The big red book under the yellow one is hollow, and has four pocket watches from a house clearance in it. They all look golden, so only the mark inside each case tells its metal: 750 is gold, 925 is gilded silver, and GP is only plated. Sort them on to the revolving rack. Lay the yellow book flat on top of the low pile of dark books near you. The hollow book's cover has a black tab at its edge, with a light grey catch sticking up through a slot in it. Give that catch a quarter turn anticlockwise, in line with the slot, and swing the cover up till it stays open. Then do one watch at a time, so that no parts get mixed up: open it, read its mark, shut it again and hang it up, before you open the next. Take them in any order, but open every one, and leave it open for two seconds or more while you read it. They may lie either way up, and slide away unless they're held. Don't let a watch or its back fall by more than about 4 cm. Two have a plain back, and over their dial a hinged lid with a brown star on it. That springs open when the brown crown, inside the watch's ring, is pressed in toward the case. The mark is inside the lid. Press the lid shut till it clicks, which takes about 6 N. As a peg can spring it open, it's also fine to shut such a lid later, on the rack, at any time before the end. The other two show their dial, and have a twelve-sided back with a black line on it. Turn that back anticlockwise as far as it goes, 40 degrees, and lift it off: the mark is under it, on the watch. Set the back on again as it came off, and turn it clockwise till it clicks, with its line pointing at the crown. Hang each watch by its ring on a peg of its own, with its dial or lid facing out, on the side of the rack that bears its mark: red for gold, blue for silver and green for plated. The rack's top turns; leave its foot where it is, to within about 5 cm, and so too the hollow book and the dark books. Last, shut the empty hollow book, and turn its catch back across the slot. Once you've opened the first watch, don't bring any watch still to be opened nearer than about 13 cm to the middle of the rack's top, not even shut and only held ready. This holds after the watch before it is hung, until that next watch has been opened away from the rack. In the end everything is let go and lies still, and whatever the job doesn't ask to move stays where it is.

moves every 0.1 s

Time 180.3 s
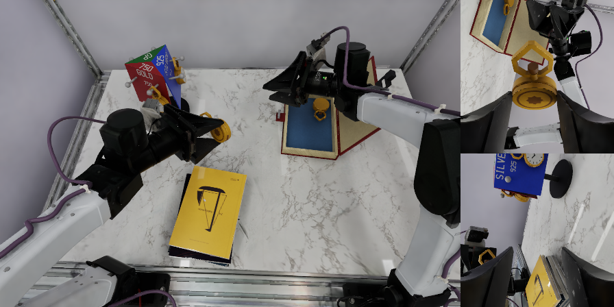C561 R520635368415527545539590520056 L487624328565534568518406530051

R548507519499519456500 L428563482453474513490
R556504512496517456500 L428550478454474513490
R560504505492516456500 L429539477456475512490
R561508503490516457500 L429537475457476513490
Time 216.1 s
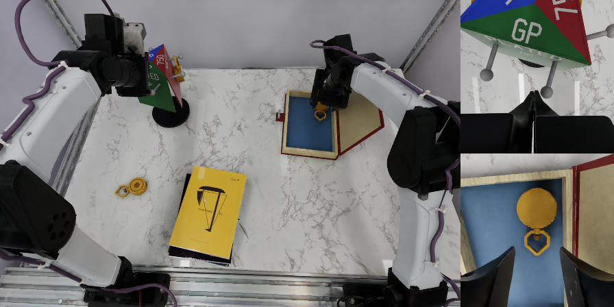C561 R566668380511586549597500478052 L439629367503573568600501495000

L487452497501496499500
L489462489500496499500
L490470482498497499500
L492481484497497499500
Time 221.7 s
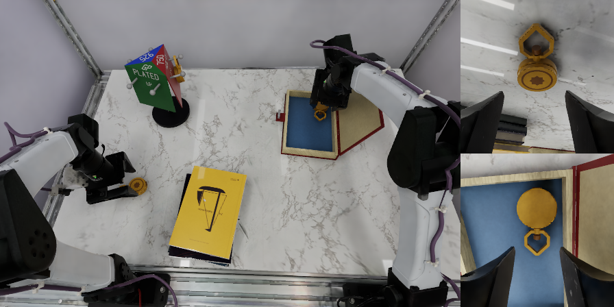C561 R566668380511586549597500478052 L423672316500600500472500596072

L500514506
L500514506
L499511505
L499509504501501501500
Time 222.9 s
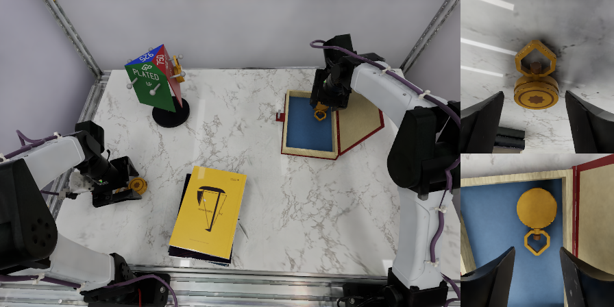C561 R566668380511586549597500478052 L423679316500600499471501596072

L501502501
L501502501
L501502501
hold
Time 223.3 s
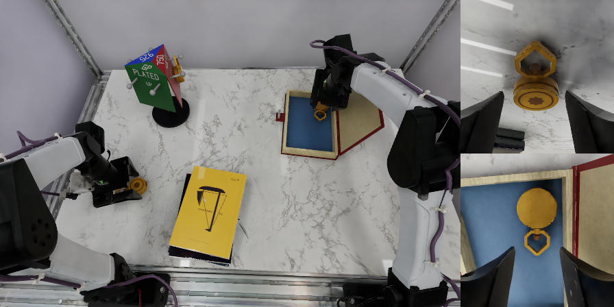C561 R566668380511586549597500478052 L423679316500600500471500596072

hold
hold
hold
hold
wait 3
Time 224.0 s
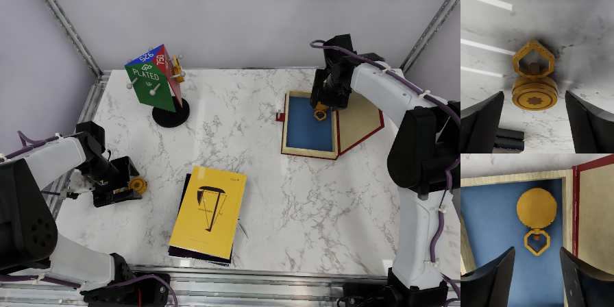C561 R566668380511586549597500478052 L423679317500600501471499596072

L500500499499500500466
L500500499499500500466
L500500499499500500475
L500500500499501500488
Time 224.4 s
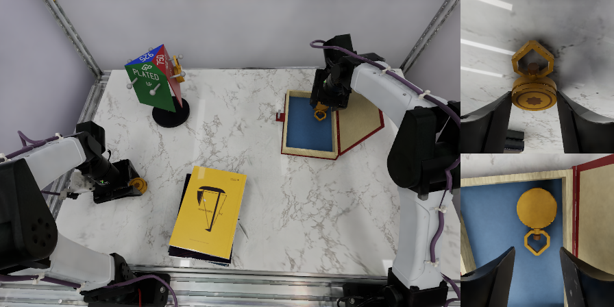C561 R566668380511586549597500478052 L423680317500600500471500596051

L500500500500500500488
L500500500500500500488
L500479502
L499457503
L501444505
L501435509503500501490
L500444513510512510490
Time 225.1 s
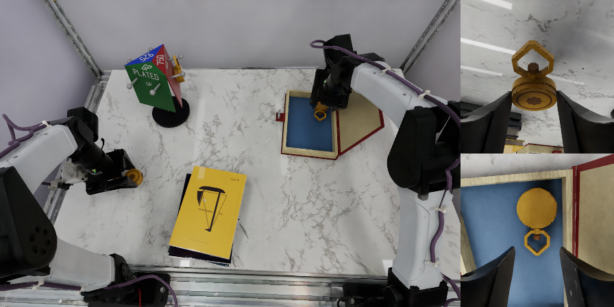C561 R566668380511586549597500478052 L423668319500600502472498596051

L497455515514524518490
L499464517516533524490
L500466520518538526490
L501468522519539527490
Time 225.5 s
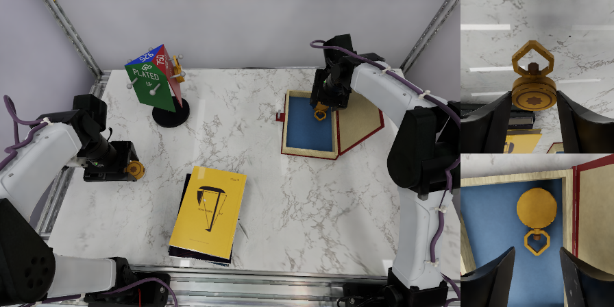C561 R566668380511586549597500478052 L428659322487598514502486599051

L500470523519539527490
L500470523519539527490
L501469524519539527490
L501467527520539527490
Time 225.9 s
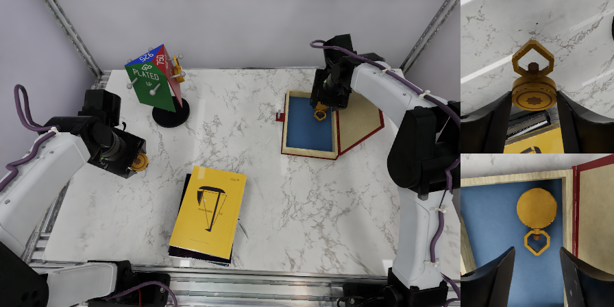C561 R566668380511586549597500478052 L431654325479592533538477590051

L502464529522540527490
L505462531523541526490
L508461532524541525490
L509459533525542524490
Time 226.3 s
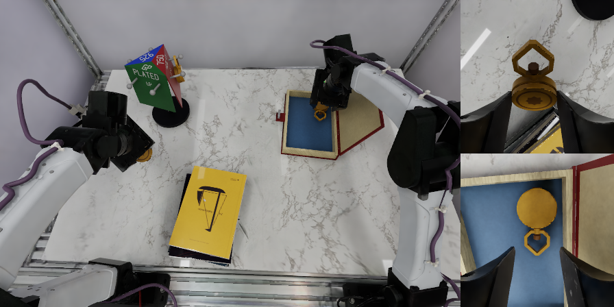C561 R566668380511586549597500478052 L435648330480582554574476563051

L510457534526542524490
L512455534527542524490
L515452535528543524490
L513455536528540522490
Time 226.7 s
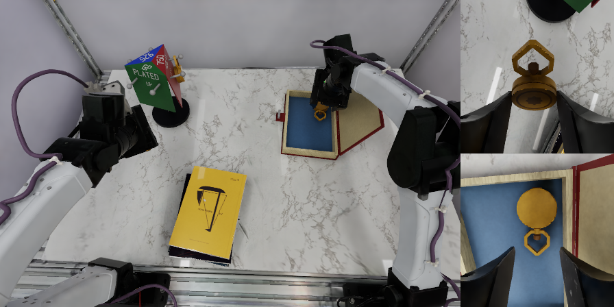C561 R566668380511586549597500478052 L439642335491569572595485527051

L509458538528537521490
L506462544525526515490
L503464550522516510490
L502476550518508506490
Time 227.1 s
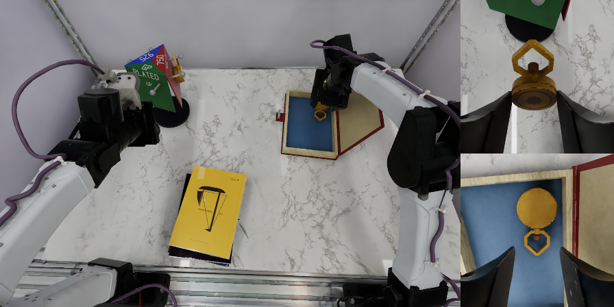C561 R566668380511586549597500478052 L441639343504559581600497498051

L502483547515505503490
L501483540514503501490
L500481534513502501490
L498475529513501500490
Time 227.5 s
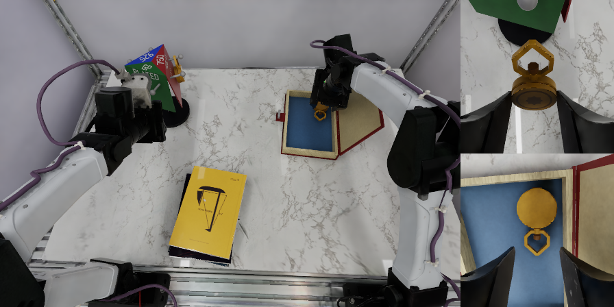C561 R566668380511586549597500478052 L443646349505561579600500494051

L497470525513501500490
L497465523514500500490
L497462523515500500490
L497462523515500500490
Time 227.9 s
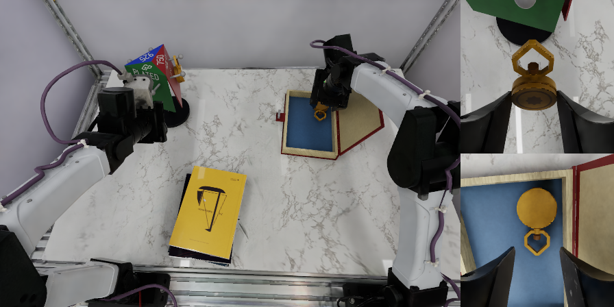C561 R566668380511586549597500478052 L443648350505562578600500493051

L497463523515500500490
L497465521514500500490
L498474515511500500490
L499484508507500500490
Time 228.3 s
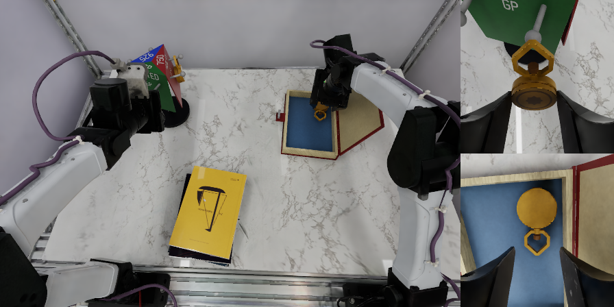C561 R566668380511586549597500478052 L442641355505554584600500494051

L500492503504501500490
L500495500
L500497499
L500499498
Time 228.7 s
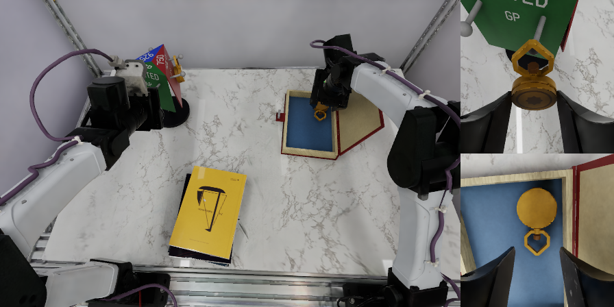C561 R566668380511586549597500478052 L442638356506551586600501493051

L501501498
L500503498
L500504498
L500504498
L500503498
L500503498
L500503498
L500503498
L500503498
L500503498
L500503498
L500503498
L500504500
L500505501
L500506502
L500508503
L500509504
L500510506
L500510507
L500511509500499500490
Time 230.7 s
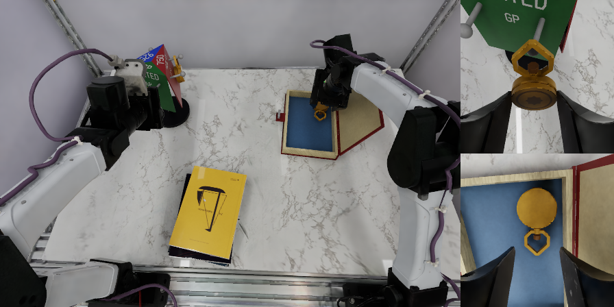C561 R566668380511586549597500478052 L442639356506551586600501493051

L500511509
L500510510
L500510510
L500510510
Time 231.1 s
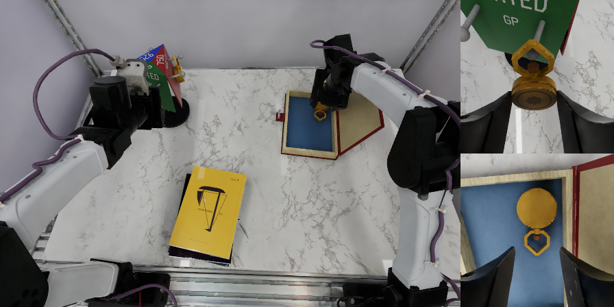C561 R566668380511586549597500478052 L443640358506550586600501493051

L500510511501499500490
L501508513502499499490
L502508514
L502509514
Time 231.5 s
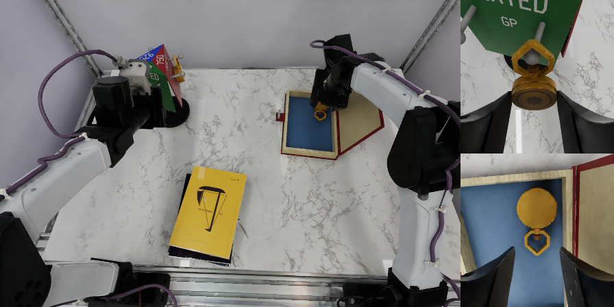C561 R566668380511586549597500478052 L443641360506550586600501493051

L502508512
L501506509
L501504507
L501504506
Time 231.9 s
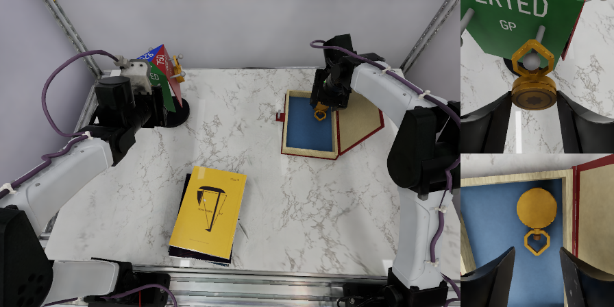C561 R566668380511586549597500478052 L443642361506549587600500493051

L501505505
L501505505
L501504505
L501503503
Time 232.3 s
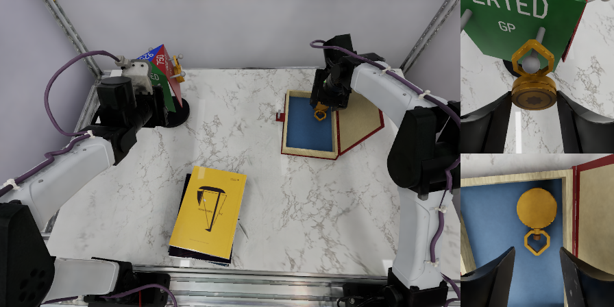C561 R566668380511586549597500478052 L443643362506549587600500493051

L500501502
hold
hold
hold
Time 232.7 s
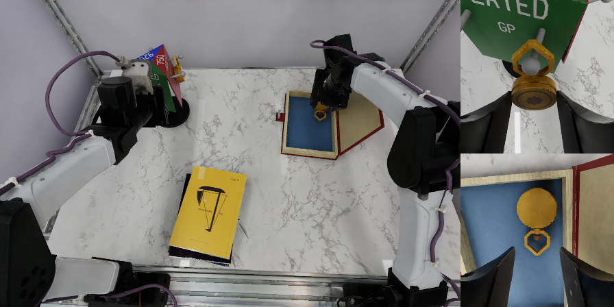C561 R566668380511586549597500478052 L443643362506549587600500493051

hold
L501500500500501500516
L501500500500501500516
L501500500500501500514
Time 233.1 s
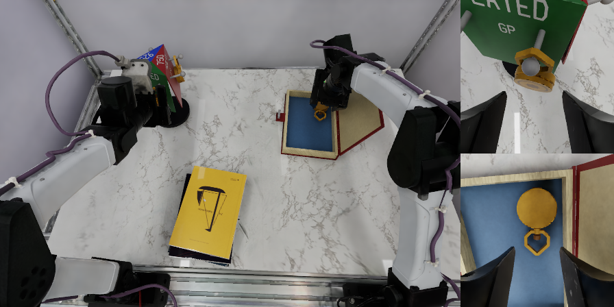C561 R566668380511586549597500478052 L443643362506548587600500493066

hold
hold
hold
hold
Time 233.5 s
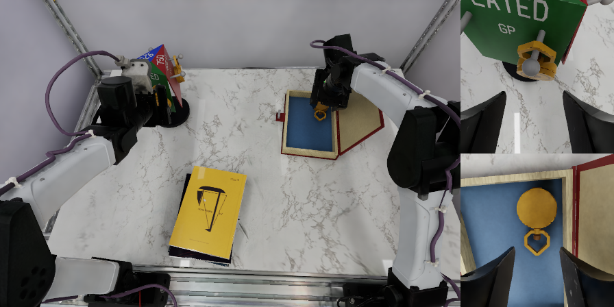C561 R566668380511586549597500478052 L443643362506548587600500493066

L499506487496500501500
L499511476493500502500
L499509472493500502500
L499506469494500501500
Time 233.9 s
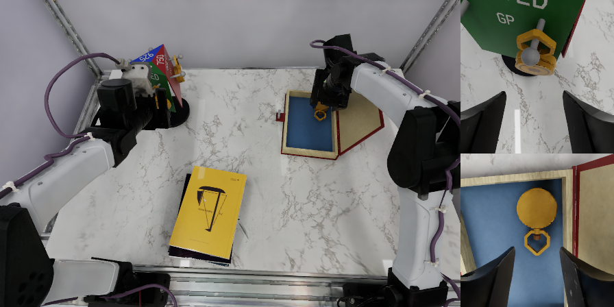C561 R566668380511586549597500478052 L443644360506550586600500493066

L499489465495500501500
L498477461496500501500
L498476462499500501500
L498479467503500500500
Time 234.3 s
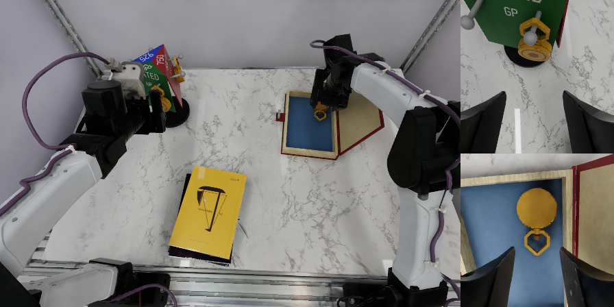C561 R566668380511586549597500478052 L443634352507548587600500492066

L498492477
L498508483
L499515489495499501500
L499516490494499501500
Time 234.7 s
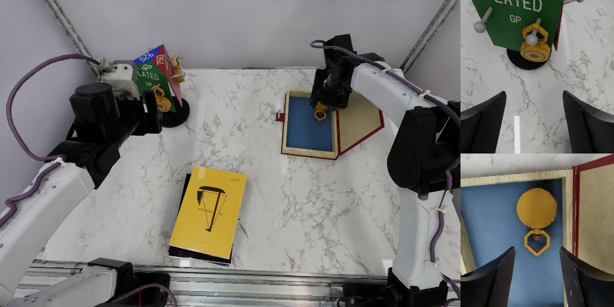C561 R566668380511586549597500478052 L443630349507544589600499492066

L499515491495499501500
L499515491495499501500
L499513492495500501500
L499508494497500500500
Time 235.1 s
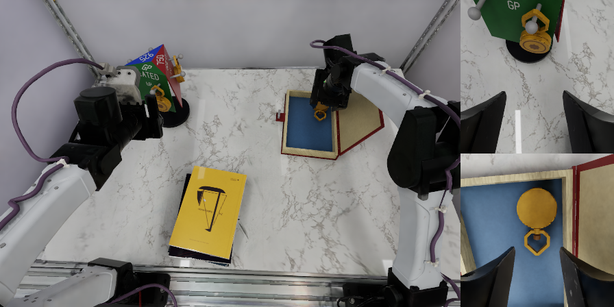C561 R566668380511586549597500478052 L442634347507548587600500492066

L499501497
hold
L500497500
L500496501
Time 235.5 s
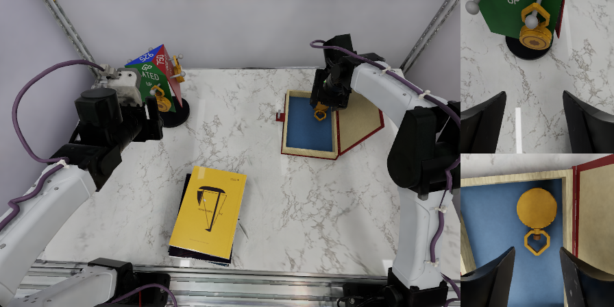C561 R566668380511586549597500478052 L442635347507549587600500492066

L500497501
L500498501
L500498501
L500498501
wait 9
R499507501 L502504479495508501500
R499515502 L504510457489516502500
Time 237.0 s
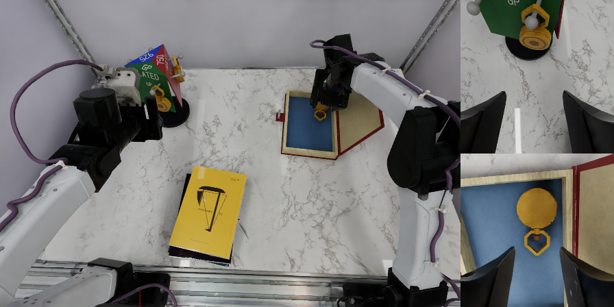C561 R566668380511586549597500478052 L442634345508549587600500491066

R499520502 L506516440485521503500
R499526501 L509524433483524504500
R500527499 L511533435482524505500
R500525499 L511540438482522505500
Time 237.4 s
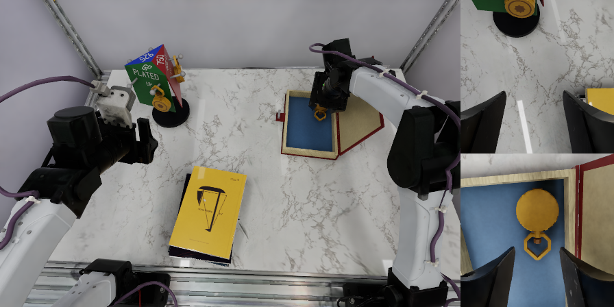C561 R566671380511586550597500478052 L442635329520555581597501475066

R500523499 L508534455485517504500
R500522499 L507524471489512503500
R500519499 L505516485492508502500
R500517499 L504514490494506501500
